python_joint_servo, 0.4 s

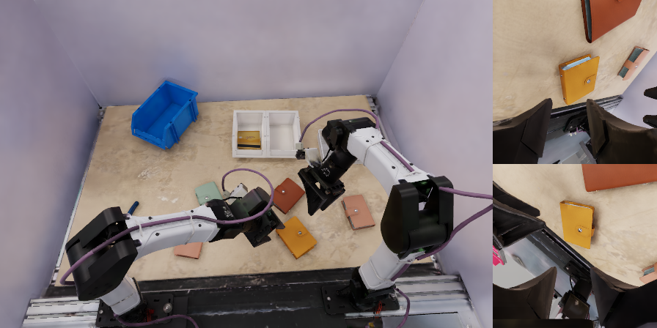R joints 8 99 79 -81 -28 -24, 221 -201 136, -25 44 -86, 42 -75 -51, 49. L joints -61 98 60 -18 -3 -91, 180 -81 74, 30 -46 -84, 42 -72 55, 49. Camera -90 3 864, 54 -2 -84, -5 -100 -1
right.servo_j([0.147, 1.721, 1.382, -1.422, -0.494, -0.414])
right.gripper.move(0.049)
left.servo_j([-1.072, 1.716, 1.048, -0.319, -0.059, -1.589])
left.gripper.move(0.049)

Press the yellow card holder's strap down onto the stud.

right.servo_j([0.153, 1.738, 1.371, -1.424, -0.487, -0.419])
right.gripper.move(0.050)
left.servo_j([-1.083, 1.641, 1.097, -0.352, -0.053, -1.603])
left.gripper.move(0.050)
